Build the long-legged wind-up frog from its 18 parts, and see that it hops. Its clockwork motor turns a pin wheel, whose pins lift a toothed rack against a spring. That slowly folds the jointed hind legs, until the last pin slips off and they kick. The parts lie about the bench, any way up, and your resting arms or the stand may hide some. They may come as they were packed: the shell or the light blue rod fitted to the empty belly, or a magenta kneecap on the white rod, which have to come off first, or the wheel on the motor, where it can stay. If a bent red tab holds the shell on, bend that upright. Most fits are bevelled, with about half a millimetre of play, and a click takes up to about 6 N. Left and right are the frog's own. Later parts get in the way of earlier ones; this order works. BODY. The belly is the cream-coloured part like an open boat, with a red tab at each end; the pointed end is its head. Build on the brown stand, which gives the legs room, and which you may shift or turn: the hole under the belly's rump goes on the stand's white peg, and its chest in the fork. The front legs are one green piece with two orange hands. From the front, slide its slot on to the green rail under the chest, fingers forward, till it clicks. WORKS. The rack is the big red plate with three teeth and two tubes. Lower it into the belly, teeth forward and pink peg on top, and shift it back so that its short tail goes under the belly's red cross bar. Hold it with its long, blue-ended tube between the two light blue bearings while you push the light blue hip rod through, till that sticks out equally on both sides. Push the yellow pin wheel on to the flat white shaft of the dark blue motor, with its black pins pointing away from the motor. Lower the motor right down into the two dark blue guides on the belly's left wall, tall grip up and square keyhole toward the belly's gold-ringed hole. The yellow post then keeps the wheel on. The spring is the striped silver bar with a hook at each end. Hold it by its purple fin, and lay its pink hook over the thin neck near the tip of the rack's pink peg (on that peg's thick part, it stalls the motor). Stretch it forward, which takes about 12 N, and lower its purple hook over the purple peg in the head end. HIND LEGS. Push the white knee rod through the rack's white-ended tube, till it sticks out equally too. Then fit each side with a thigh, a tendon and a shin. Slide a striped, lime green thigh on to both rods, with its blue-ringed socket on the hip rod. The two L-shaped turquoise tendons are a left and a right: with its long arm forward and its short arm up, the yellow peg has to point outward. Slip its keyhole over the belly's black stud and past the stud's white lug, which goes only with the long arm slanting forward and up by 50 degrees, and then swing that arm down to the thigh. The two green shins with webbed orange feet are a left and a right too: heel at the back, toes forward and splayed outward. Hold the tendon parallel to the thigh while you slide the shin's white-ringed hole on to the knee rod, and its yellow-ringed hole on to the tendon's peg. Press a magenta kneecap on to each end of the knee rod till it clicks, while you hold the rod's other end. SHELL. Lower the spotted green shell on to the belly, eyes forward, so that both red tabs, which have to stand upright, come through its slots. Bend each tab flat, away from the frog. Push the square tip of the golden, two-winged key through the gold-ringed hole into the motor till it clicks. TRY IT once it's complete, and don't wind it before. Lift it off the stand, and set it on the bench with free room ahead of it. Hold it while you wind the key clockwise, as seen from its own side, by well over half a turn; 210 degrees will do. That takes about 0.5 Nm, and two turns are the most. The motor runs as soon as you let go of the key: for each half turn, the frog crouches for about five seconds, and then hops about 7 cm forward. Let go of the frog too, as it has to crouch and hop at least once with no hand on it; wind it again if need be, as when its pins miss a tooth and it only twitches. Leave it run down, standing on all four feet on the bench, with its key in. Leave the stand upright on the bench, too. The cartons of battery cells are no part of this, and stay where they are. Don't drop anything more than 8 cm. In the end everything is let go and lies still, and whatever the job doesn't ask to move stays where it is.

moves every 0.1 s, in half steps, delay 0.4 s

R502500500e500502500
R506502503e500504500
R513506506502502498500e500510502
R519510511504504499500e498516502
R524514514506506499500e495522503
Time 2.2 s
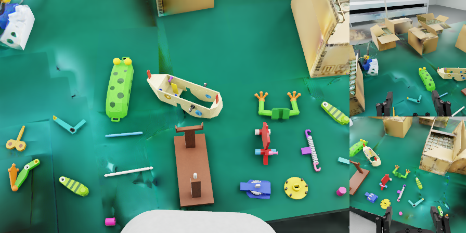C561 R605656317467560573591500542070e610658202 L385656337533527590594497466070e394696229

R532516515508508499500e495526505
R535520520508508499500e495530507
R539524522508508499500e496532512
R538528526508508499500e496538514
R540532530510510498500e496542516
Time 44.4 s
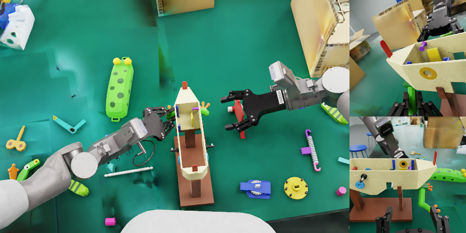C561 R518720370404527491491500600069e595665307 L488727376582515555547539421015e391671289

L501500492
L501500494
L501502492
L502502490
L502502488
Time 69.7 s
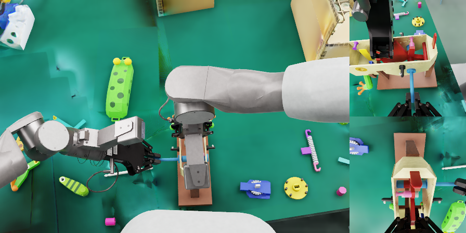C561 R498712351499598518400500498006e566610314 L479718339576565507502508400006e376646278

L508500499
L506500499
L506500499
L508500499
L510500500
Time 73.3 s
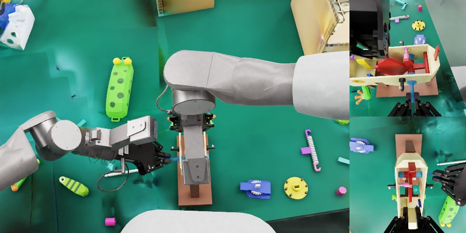C561 R498700348499598519400500499012e568603309 L485718340576565507502508400006e378647282

L504500501
hold
hold
R546504489498528502528 L500500500500500500514
R592508478493558505528 L500500500500500500510
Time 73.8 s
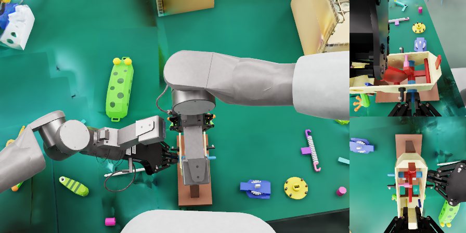C561 R498700348500598518400500499012e568603309 L489718340575565507502508400006e380647284

R613522477493566505518 L484486498500500500507
R607536478493564505500 L470474497
R601550473491562505500 L461464502
R601554475491560505500 L459464504
R597560475493560503500 L475476506
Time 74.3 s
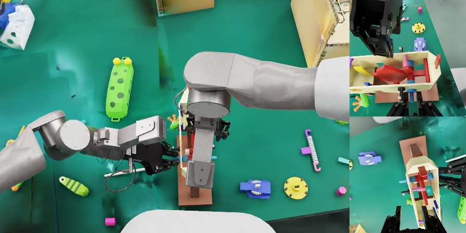C561 R510701346502599516403498525038e576603306 L489718339575565506502508400014e380647284

R595566474493558503500 L491490507
R591570472491556505500e587576477 L497496504
R591572474491556505500e592590470 L497498504
R580580470491554507500 L497498506
R575584475493548507500 L497498504
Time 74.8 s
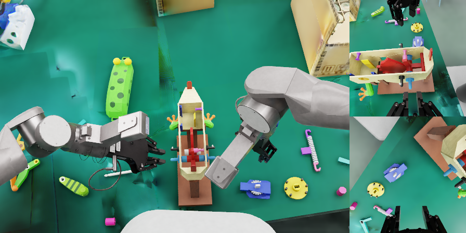C561 R537716340504600508434497575039e596610300 L482712338576565506501507400014e376645278

R575590473493546505500e554580462 L497498504
R576592477493548503500e551584461 L497498504
R543558482493528503500
R515522492496510501500
R500500502
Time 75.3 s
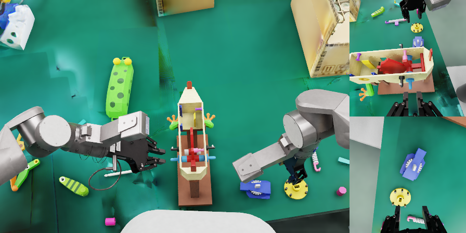C561 R556733335502600502470499595039e611625294 L482711338576565506502508400014e376645278

hold
hold
hold
R504520503502500498495
R504542501502500498495
